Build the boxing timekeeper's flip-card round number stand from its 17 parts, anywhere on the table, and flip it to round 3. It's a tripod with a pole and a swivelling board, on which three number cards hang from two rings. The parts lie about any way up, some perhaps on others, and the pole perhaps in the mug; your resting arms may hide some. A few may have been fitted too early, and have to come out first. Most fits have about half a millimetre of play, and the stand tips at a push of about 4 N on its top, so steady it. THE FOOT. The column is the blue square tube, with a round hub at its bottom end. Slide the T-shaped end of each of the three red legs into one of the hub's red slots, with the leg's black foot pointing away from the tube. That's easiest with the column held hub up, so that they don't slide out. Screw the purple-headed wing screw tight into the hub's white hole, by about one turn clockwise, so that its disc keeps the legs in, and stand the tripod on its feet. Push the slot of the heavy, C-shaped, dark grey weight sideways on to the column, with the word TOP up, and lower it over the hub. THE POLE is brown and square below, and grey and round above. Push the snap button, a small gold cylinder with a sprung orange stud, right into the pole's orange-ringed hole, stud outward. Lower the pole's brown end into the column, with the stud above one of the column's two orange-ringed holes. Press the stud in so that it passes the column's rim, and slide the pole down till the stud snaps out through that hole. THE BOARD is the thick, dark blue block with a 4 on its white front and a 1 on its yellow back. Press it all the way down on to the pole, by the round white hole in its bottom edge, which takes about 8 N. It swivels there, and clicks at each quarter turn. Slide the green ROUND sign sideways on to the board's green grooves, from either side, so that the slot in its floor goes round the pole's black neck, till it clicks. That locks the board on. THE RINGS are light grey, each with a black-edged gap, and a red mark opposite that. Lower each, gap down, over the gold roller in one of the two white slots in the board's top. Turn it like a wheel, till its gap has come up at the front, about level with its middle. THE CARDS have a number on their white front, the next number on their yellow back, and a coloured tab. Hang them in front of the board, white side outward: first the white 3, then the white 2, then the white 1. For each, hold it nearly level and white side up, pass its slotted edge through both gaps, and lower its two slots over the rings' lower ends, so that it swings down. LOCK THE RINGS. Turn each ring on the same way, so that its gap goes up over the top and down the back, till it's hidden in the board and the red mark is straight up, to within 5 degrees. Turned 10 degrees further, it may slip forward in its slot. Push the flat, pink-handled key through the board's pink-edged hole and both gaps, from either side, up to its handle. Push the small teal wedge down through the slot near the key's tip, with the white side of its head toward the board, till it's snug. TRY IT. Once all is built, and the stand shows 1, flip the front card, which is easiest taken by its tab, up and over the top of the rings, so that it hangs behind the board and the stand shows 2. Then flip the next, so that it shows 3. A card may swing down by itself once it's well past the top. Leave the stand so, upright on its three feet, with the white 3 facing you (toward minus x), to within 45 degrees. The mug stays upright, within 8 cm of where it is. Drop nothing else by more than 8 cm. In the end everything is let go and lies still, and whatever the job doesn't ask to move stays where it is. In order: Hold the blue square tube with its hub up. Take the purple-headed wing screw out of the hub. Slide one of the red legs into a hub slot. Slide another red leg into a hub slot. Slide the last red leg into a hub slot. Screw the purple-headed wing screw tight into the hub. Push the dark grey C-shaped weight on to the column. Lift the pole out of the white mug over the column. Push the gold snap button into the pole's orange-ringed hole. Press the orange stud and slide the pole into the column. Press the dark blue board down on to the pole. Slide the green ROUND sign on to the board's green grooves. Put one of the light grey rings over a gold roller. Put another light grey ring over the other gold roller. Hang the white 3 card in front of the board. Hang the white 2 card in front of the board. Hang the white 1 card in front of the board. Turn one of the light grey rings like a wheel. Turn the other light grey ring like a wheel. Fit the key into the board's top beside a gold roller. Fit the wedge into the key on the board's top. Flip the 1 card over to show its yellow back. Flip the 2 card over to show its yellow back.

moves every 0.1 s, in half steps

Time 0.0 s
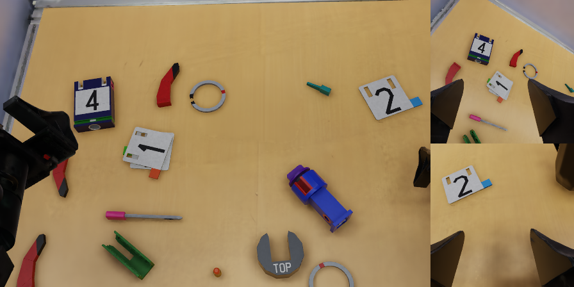C564 R580700339505523597599515491085 L423643328484531594588462528085

R481520483484492499467
R462538467470484496467
R438534450461474493476
R422520441459466491500
R417508435459462489500
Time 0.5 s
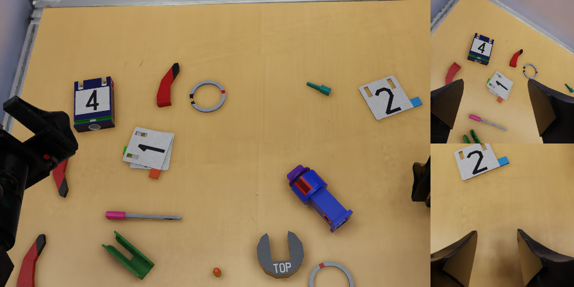C564 R571702332495536593599512501053 L423643328484531594588462528085

R419504433459460487500
R415496436459456483500
R413488434459454481500
R401478431460448477500
R395474425460444475500
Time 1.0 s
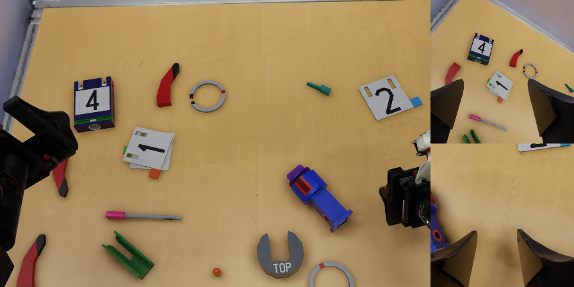C564 R553697322474554580596506528053 L423643328484531594588462528085

R381470434466442472500
R372468445472440474500
R384490474483452479500
R400514499489464485500
R443540510491480489500
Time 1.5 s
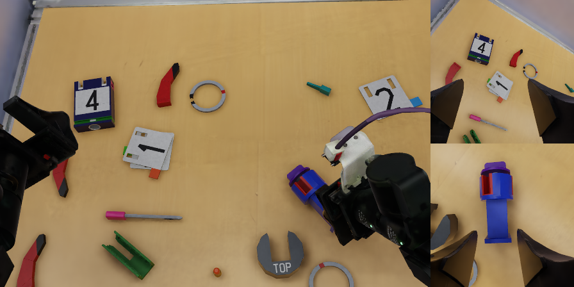C564 R528696314456569557581503559053 L423643328484531594588462528085

R469542514495490490500
R483510521
R484488525510498503500
R486478523512498503500
R487478521510498503500
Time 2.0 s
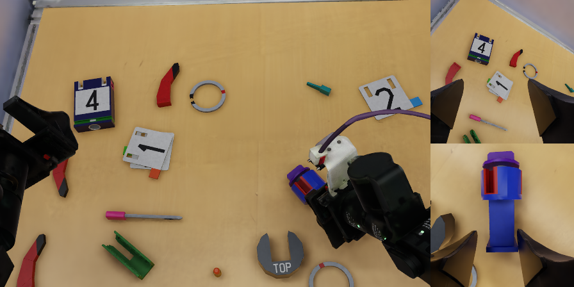C564 R527701314457573553580503560053 L423643328484531594588462528085

R489480519510498501500
R489482517510498501500
R491482517508500501500
R493484515506500502500
R495488510
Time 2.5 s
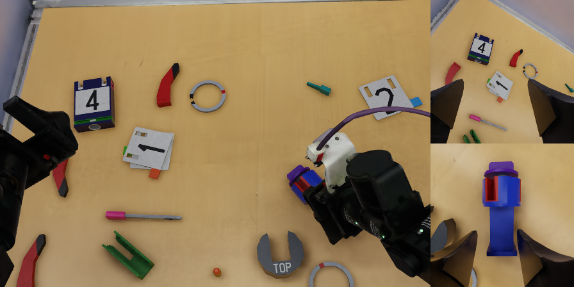C564 R525699316456571556579501561053 L423643328484531594588462528085

R498496504
hold
R502504498
R502504498
R502502498
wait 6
R499512514504500500500
R498522526506502502500
R496524530506502502500
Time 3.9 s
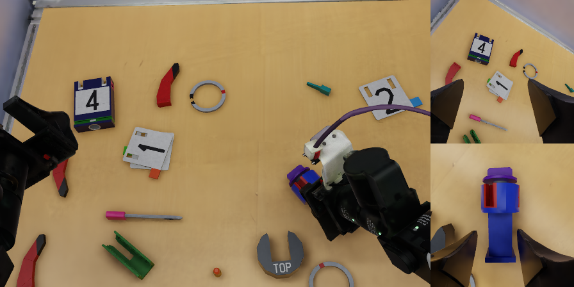C564 R524701318456570556579500561053 L423643328484531594588462528085

R494526524
R493522519
R493520515
R497518508
R500520502500500500500
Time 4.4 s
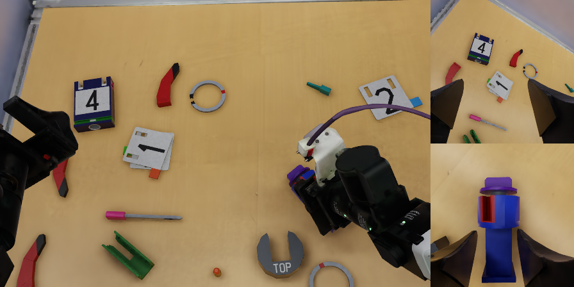C564 R523704321456569557579500561053 L423643328484531594588462528085

R504524500
R506528498498502496500
R506532494496500496500
R506528494
R508522495
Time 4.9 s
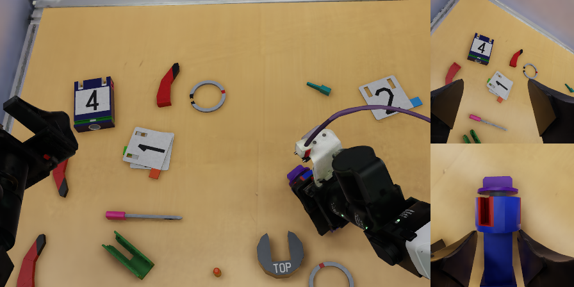C564 R522707322457570556579500561053 L423643328484531594588462528085

R506516496
R506512494
R508512493
R508514493
R508512493
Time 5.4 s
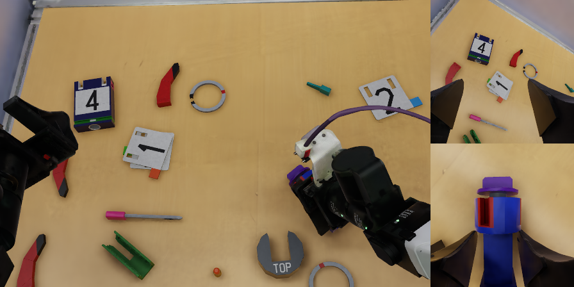C564 R522707322457570557579500561053 L423643328484531594588462528085

R506512494
R504508494
R502504498
hold
hold
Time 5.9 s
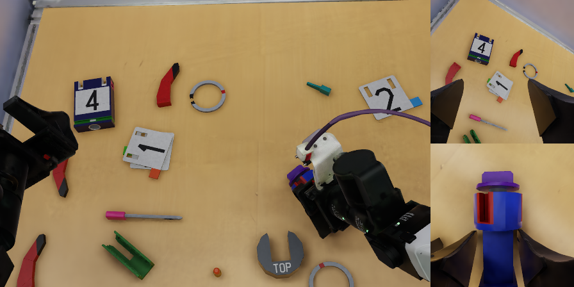C564 R523708321457570556579500561053 L423643328484531594588462528085

hold
R500502500500500500464
R500502500500500500464
R500502500500500500474
R500502498498500500486
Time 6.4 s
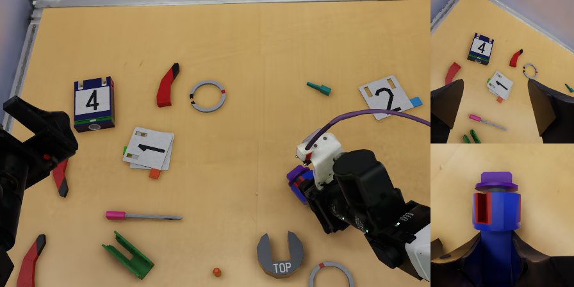C564 R523708321457570557579499561031 L423643328484531594588462528085

R500502498498500500486
R500502498498500500486
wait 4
R509490487492504497490
R520478477483508493490
R520458477475526492490
R521438479467546492490
R502424498467576492490
R483414517472600494490
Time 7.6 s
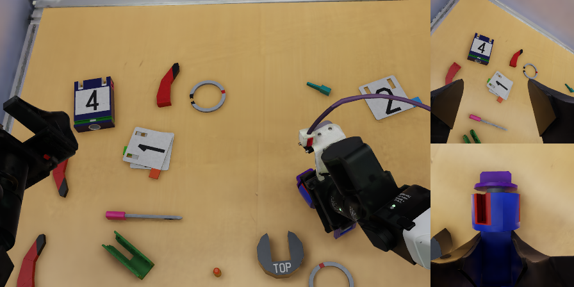C564 R524703319472582550590504544031 L423643328484531594588462528085

R466424534483614493490
R468446536489622489490
R476468534503626486490
R478472534517626483490
R469478542537614485490
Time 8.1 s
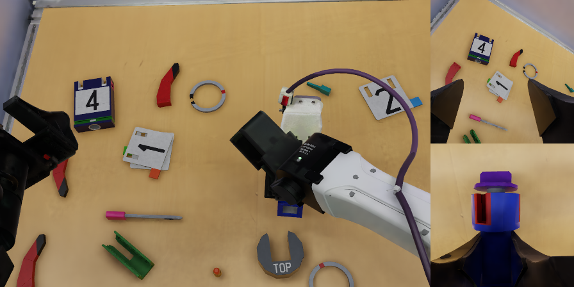C564 R511699326510586550598499482031 L423643328484531594588462528085

R459482549551604487490
R463504545551578490490
R471522538548554493490
R496526524534532492490
R507516522524516492490
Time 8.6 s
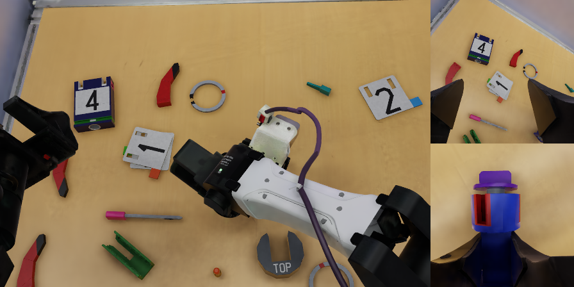C564 R500708329533576556586500449031 L423643328484531594588462528085

R511504519518508493490
R513508513512506493490
R517508509508506493490
R516508505505504492490
R516508505505504492490
R516508505505504492490
R516508505505504492490
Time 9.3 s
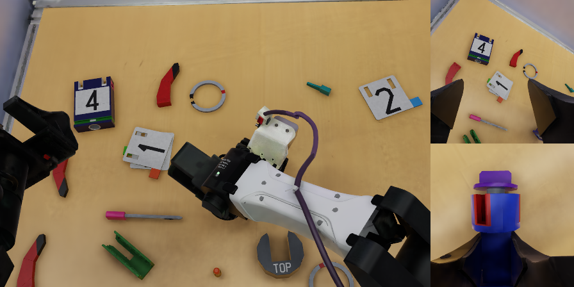C564 R500708331534573559585502448031 L423643328484531594588462528085

R516508503505504492490
R516508503503504492490
R516508499502504494490
R514508497500502494490
R512508495
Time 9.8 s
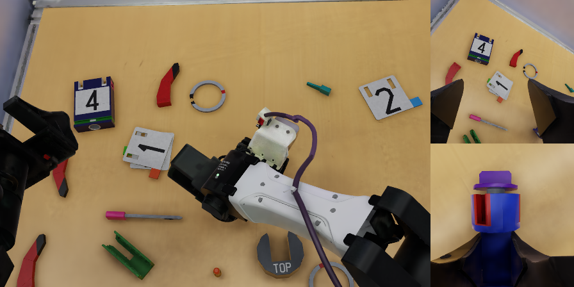C564 R500708332536570561585504447031 L423643328484531594588462528085

R512508493496500496490
R510508493494500496490
R510506493494500496490
R509506491494500496490
R507506491494500496490
R508506493494500498490
R506506494
R506506494
R506506494
R506506494
R506506494
R506506494
R506506494
R506506494
R506506494
R506506494496500498518
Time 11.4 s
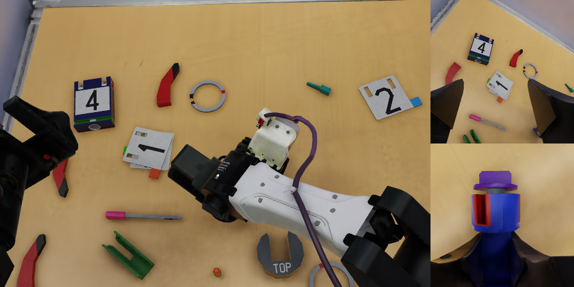C564 R501708332536570562584504447031 L423643328484531594588462528085

R506506494496500498518
R506506494496500498516
R494488502
R492488503
R492488501
R492490501
R492490501
R492490503
R492490501
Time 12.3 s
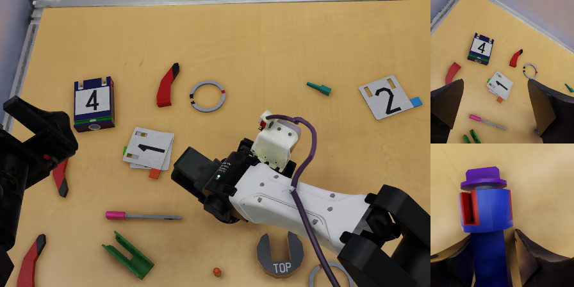C564 R502711331538571560584500446047 L423643328484531594588462528085

R492490503
R492490503
R492490503
R492490503
R494490504
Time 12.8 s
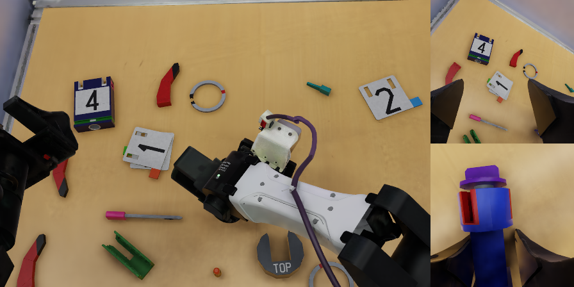C564 R502711331538571559584500446047 L423643328484531594588462528085

R494490504
R494490504
R494490504
R496490506
R496492506
R496492506
R498492504
R498492504
R500492504
R500492504
R500492504
R500494502
R500494502
R500496502
hold
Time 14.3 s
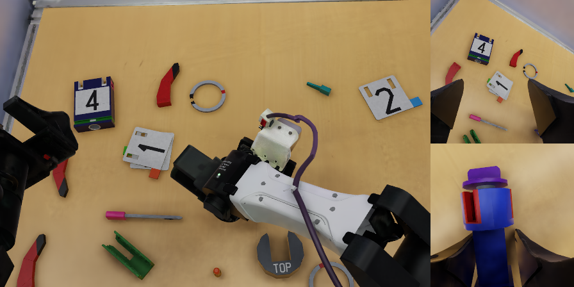C564 R502710331537571559584501446047 L423643328484531594588462528085

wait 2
R501486482498502496500
R500472464496504494500
R495456452496504494500
R486448441498502494500
R489444431491494489505
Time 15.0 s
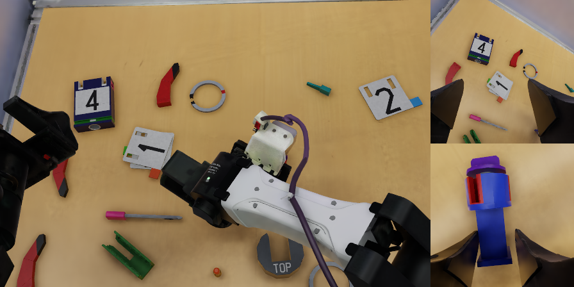C564 R499704326537572559584501446048 L423643328484531594588462528085

R495444424487488485505
R512440415468464470500
R528438408449444457500
R535444419436426450500
R538454433430416449500
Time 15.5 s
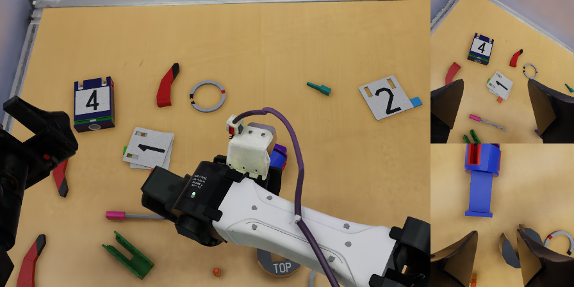C564 R499690314534576556593480470052 L423643328484531594588462528085

R539470447430410449500
R535482456428406449500
R528486466431402453500
R524486474433400458500
R523492484435398462500
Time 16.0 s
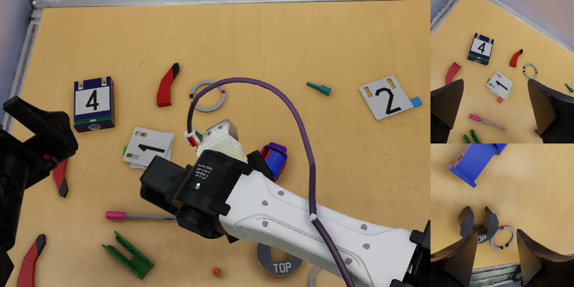C564 R502685309528585545584455532052 L423643328484531594588462528085

R521494489435396464500
R514492495438394470500
R508492499440392474500
R504500502442390478500
R502504504444388480500
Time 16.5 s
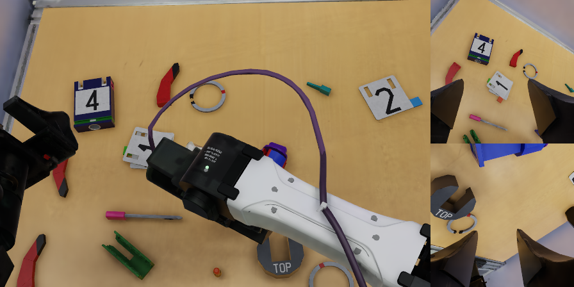C564 R505682310521592532539462584052 L423643328484531594588462528085

R497508510447386484500
R493508515449384487500
R485510519453382493500
R483514521454382495500
R476518526458380501500
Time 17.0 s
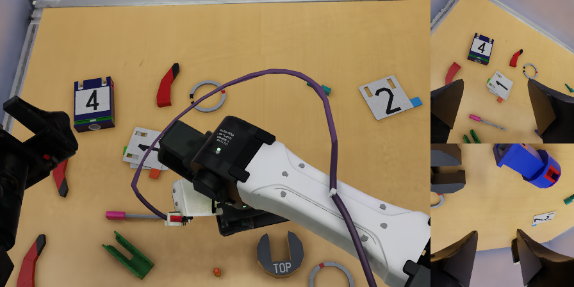C564 R505683315513597519476485596052 L423643328484531594588462528085

R468522530460380505500
R461534539464382508500
R453542545467384514500
R447566550473404514500
R445590552477422514500
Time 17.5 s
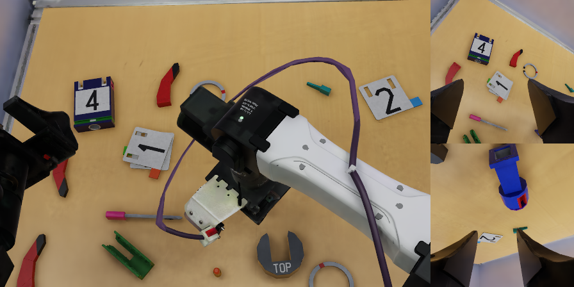C564 R502683325502599510425494566052 L423643328484531594588462528085

R458606531478452505500
R472608508480474501500
R481584493482488501500
R487564485482494501500
R489552485484496501500
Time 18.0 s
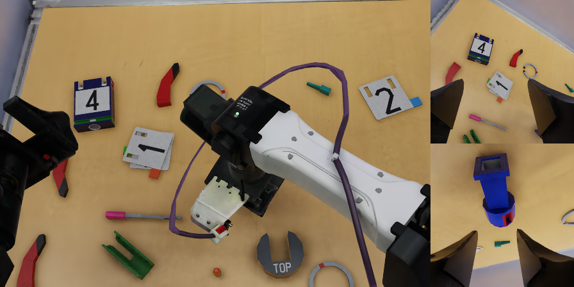C564 R500692329500600508417495555052 L423643328484531594588462528085

R491552483484496501500
R493552482484498499500
R493552482482498499500
R495546482484498499500
R497536486488498499500
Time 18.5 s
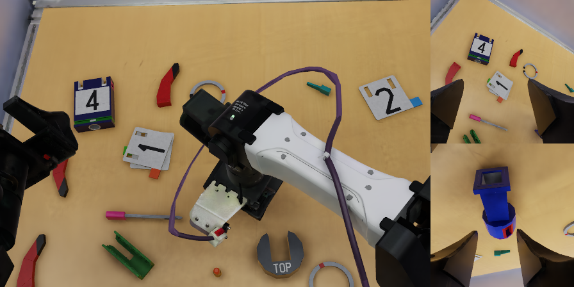C564 R499696328500600504416498555052 L423643328484531594588462528085

R499516492494498500500
hold
R500496502
R502496502
R502496502
R504494502
R502494502
R502494500
R502494500
R502494500
R502496500
R494510506502488500500
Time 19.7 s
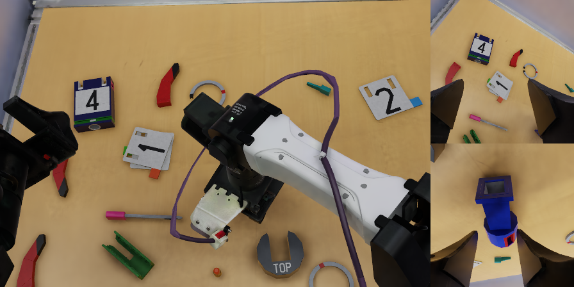C564 R498699327500600500416500554052 L423643328484531594588462528085

R491522511504478502500
R487524513504476504500
R491528513504484504500
R491522513504492504500
R493520511
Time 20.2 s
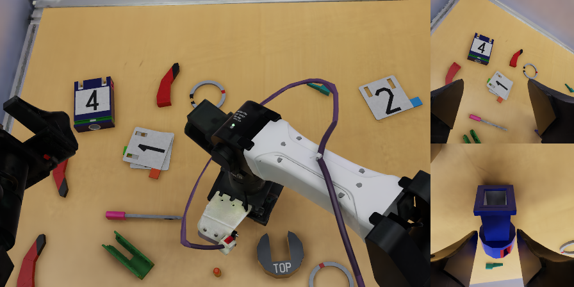C564 R498704327499600500411499546052 L423643328484531594588462528085

R494514506
R496516504500500500500
R498518502
R500520500
R502524498498500498500
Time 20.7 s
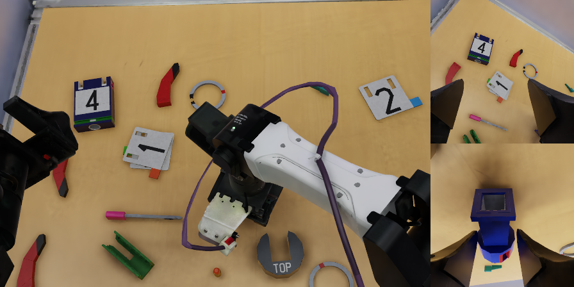C564 R498706328499600501411499545052 L423643328484531594588462528085

R504522498
R500514500
R498512502
R498512502
R500512500
R500512500
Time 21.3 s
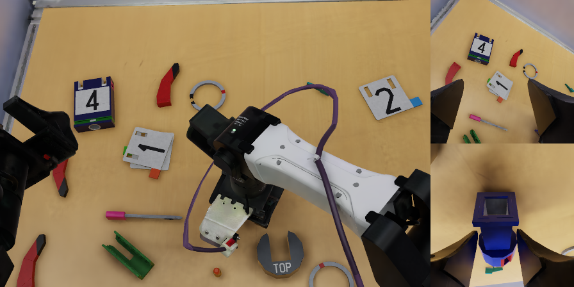C564 R498707327499600501411499545052 L423643328484531594588462528085

R500510500
R500510500
R500508500
R500508500
R500504500
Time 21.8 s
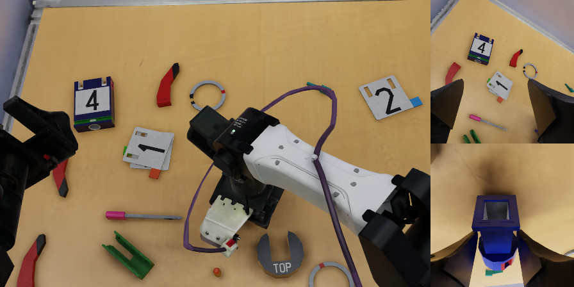C564 R498708327500600500411500546052 L423643328484531594588462528085

hold
hold
hold
R498498500500500500465
R498498500500500500465
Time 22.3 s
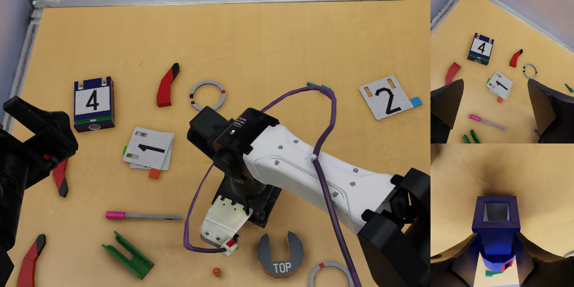C564 R498708327500600500411500545037 L423643328484531594588462528085

R498498500500500500474
R498498502500500500486
R498498502500500500486
R498498502500500500486
R498498502
R498498502
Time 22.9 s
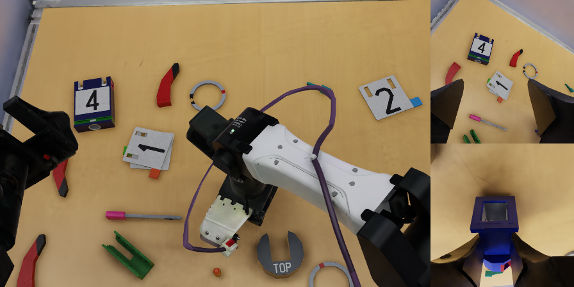C564 R498708327500600500411500545031 L423643328484531594588462528085

hold
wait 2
R506478494498502498490
R513456485496504496490
R520430475492516499490
R530408464490530503490
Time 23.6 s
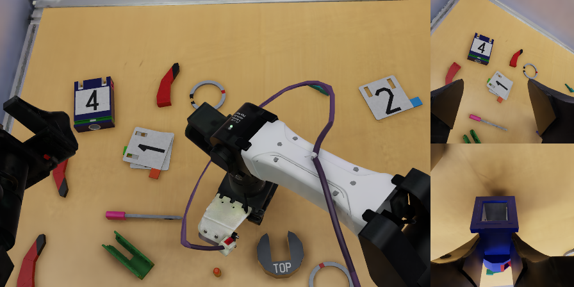C564 R498706326501600497412502547031 L423643328484531594588462528085

R541400453486554507490
R548394447483574511490
R547394451483588515490
R543400457481592515490
R535414462479592513490
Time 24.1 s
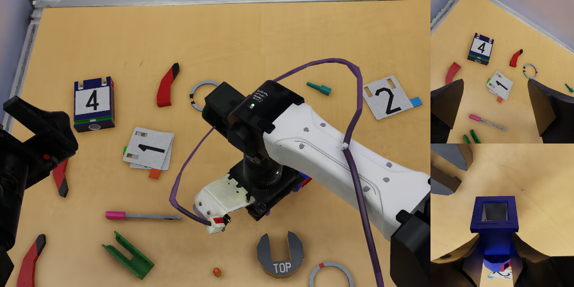C564 R506695321493599486438507578031 L423643328484531594588462528085

R530428464475590512490
R524438466473590510490
R520438469471590510490
R514440473469590510490
R512442475467588510490
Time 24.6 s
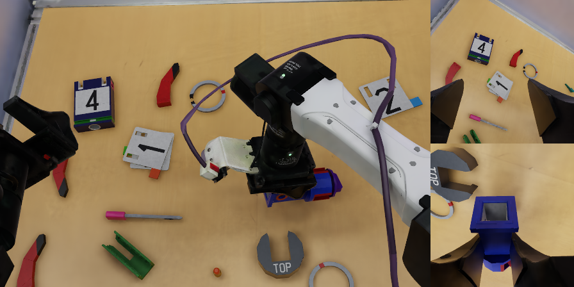C564 R510691319480595477485520597031 L423643328484531594588462528085

R509446479464588508490
R505450480460586507490
R499454482456586507490
R495460484452584507490
R493470486448584506490
